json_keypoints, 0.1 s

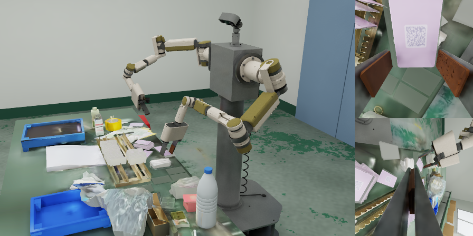R 458 -174 217, -20 81 -55, 8 58 81, 0. L 431 109 88, 29 -16 -94, -87 -45 -19, 62. Camera 941 1678 880, -32 -88 -34, -94 34 0
{"right": {"points": [482.4, -270.9, 283.6, 457.3, -179.7, 209.1, 458.9, -168.1, 225.4]}, "left": {"points": [396.6, 128.5, 201.8, 395.4, 91.1, 80.7, 467.0, 127.8, 96.3]}}

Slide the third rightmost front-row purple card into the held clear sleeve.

{"right": {"points": [482.4, -270.9, 283.4, 457.2, -179.7, 208.9, 458.9, -168.2, 225.2]}, "left": {"points": [402.5, 135.1, 198.0, 404.9, 100.9, 77.6, 455.9, 150.4, 85.8]}}
